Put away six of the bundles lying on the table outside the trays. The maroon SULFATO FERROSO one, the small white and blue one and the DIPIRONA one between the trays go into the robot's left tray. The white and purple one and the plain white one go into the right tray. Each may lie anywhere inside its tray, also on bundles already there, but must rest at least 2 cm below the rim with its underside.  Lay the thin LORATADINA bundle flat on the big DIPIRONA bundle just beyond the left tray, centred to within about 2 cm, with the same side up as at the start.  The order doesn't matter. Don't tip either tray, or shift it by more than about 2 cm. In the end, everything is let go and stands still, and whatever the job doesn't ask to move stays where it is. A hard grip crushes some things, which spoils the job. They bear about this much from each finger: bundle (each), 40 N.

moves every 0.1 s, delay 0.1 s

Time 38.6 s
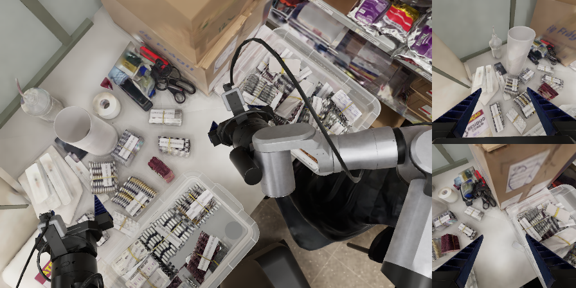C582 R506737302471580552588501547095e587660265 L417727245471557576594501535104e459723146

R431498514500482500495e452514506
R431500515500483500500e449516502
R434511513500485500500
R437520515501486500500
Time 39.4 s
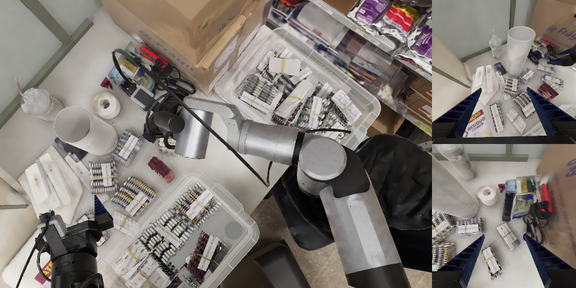C582 R458755308452582533557500582090e547674262 L417727245471557576594501535104e459723146

R501518505
R500506502
R500498503
R500498501
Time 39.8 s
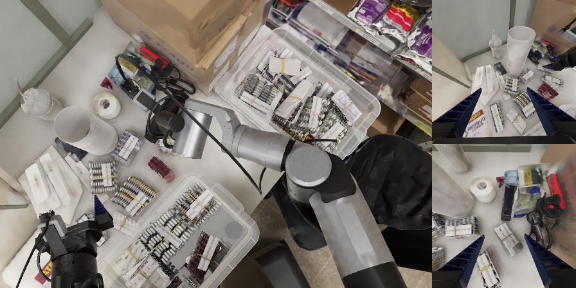C582 R458762309453582533557500582090e543678259 L417727245471557576594501535104e459723146

R499498501
R500498503
R500498502
R499498500
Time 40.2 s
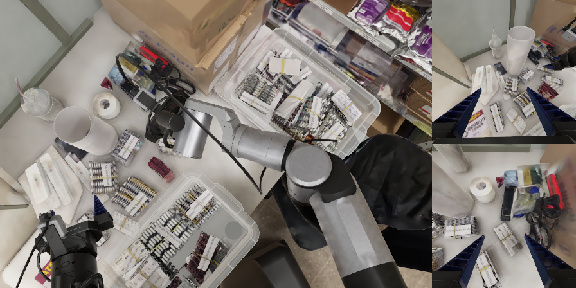C582 R458762309453582533557500582090e544678259 L417727245471557576594501535104e459723146

hold
hold
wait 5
R500510501
R500520501500499500500
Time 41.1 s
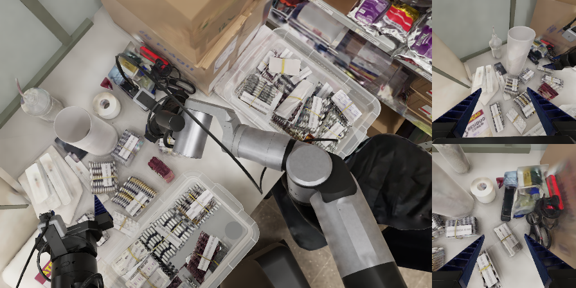C582 R458762309452581533557500582090e543679258 L417727245471557576594501535104e459723146

R501529498
R502529499
R502523499
R503518500
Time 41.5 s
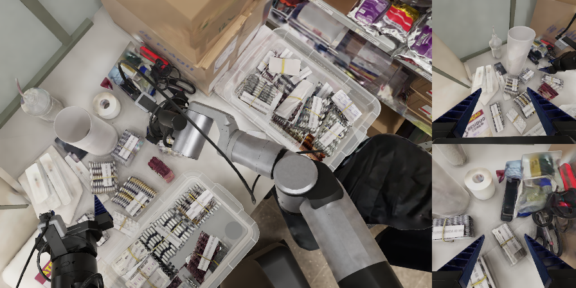C582 R457771309452581533556500583090e538683254 L417727245471557576594501535104e459723146

R502514500
R502513499
R502508499
R502504498
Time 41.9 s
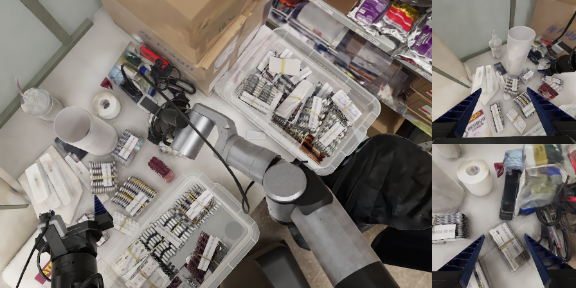C582 R457776310452581533556500583090e534685250 L417727245471557576594501535104e459723146

R502503499499500500460
R502503499500500499460
R502503498500501499460
R500502497500499499460
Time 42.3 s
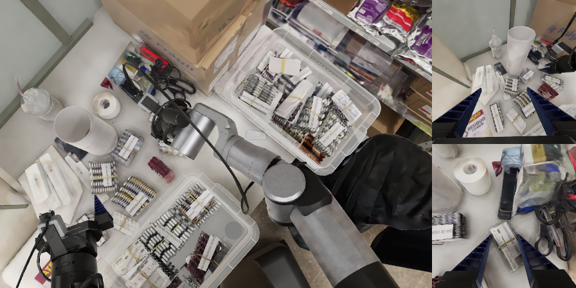C582 R457776309452581533557500582049e534686250 L417727245471557576594501535104e459723146

R501502499499499500460
R502502499499501500460
R502502499500501499460
R501502499
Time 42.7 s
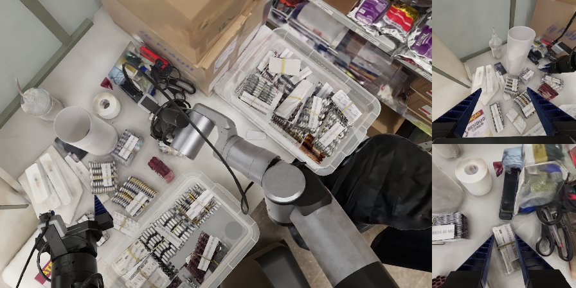C582 R457776309452582533557500582048e534686250 L417727245471557576594501535104e459723146

R501502499
R501502499
R501502499
R501502499
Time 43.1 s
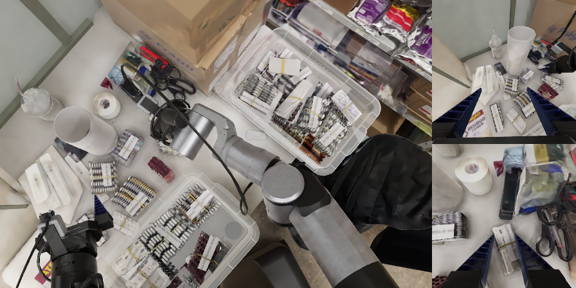C582 R457776310453582533557499582047e533685250 L417727245471557576594501535104e459723146

R501502499
R501502499
R501502499
R501493499 L495492494
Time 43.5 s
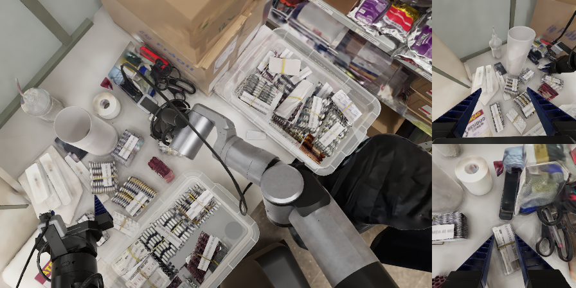C582 R457776310453582533557499582047e534685250 L417727245471557576594501535104e458723146

R501483498 L490485489
R497465494500499501490 L485479487e469491488
R491452487499498502490 L486480487e466489485
R484450470499498503490 L491489491
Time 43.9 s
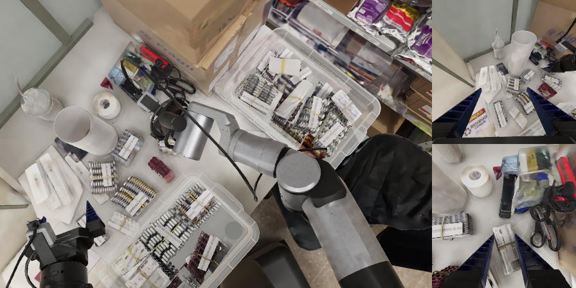C582 R458765307453582532558501582047e542680257 L412721241471558577594500535104e452721144

R479454455498499503490 L497496497
R475468439497498503490
R474479436497499504490e497504498 Le491496493
R475491432497499504490e491514492 Le490495492
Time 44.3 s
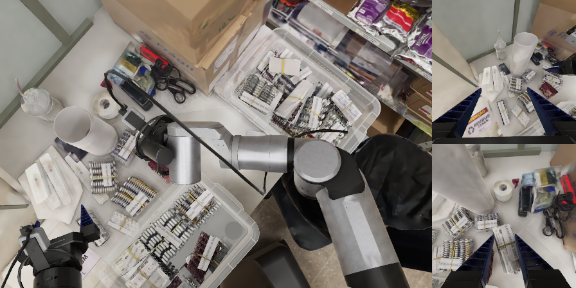C582 R451752287451582530559505581047e545676260 L411720240471557576593500536104e448720142

R474497431496500504490
R475505433496499503490
R476511435497499503490
R484520451498500502490e484523480
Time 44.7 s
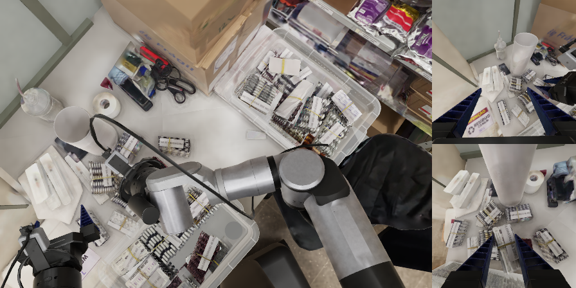C582 R442753263448581527559512580047e540681256 L412720240471557576594501535104e446719141

R489525465e489522481
R496524485
R497518493 Le494497496
R499513500 Le494497496
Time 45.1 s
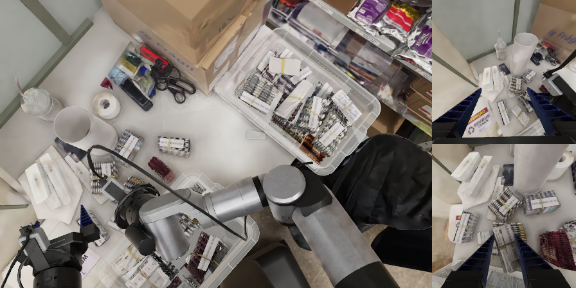C582 R438763251447581526558513580047e535688249 L412720240471557577593501535104e446719140

R499511499
R499506500499500501514
R499502499499500501511
R499499500499500500509
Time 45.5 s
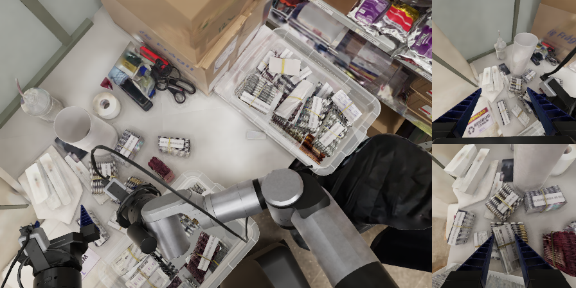C582 R438766251447581525558514580052e535690248 L412720240471557576594501535104e445718140

R499499500
R498498501
R497497500
R497498500
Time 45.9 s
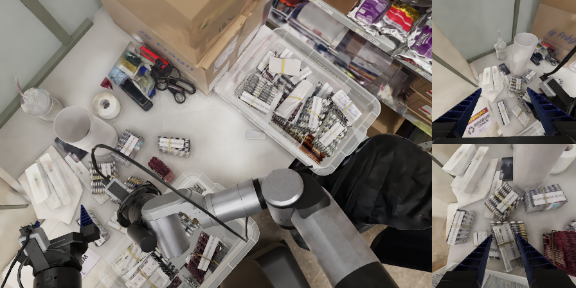C582 R439766251447581525559514580057e535690248 L412720240471557576594501535104e444718140

R498499500
hold
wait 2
R500487500
R500474500
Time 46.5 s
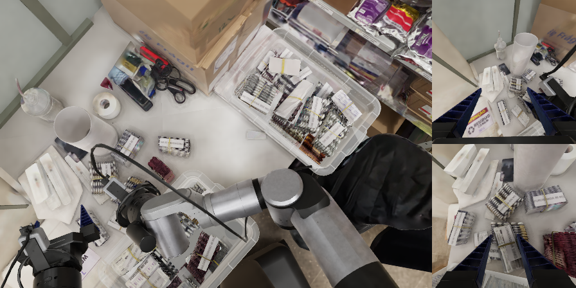C582 R438765250447581525559514580057e535689249 L412720240471557576594501535104e444718139

R508458496
R518450491
R518457490
R516468490
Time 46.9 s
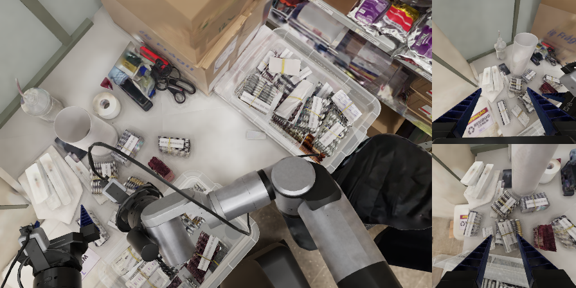C582 R443747248447581525559514580057e539683254 L412720240471557576594501535104e444718139

R510485494
R503495498
hold
hold
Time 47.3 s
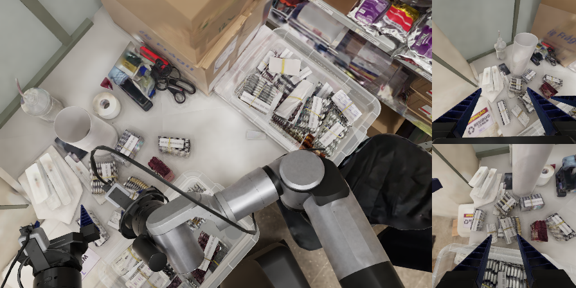C582 R446743247446581524558514580057e541681256 L412720240471557576594501535104e444718139

hold
hold
hold
hold
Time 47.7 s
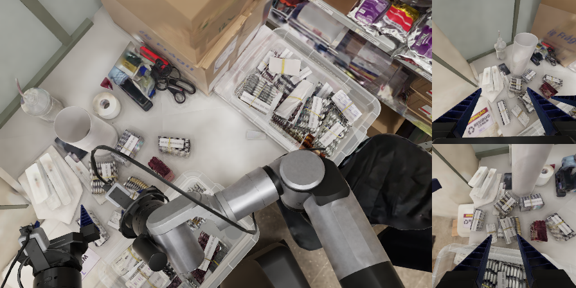C582 R446743247446581525558514580057e541681256 L412720240471557576594501535104e444718139

hold
hold
hold
hold
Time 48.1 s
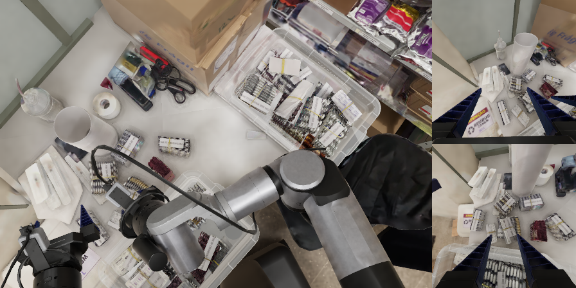C582 R446743247447581525558514580057e541681256 L412720240471557576594501535104e444718139

hold
hold
hold
hold
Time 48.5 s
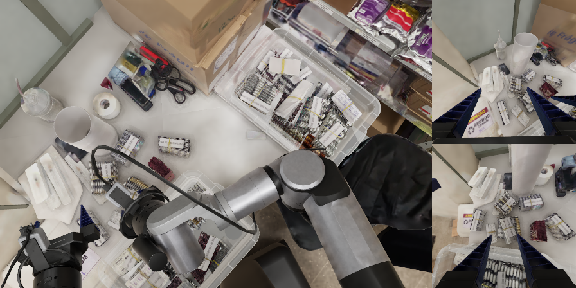C582 R446743247447581525558514580057e541681256 L412720240471557576594501535104e444718139

done
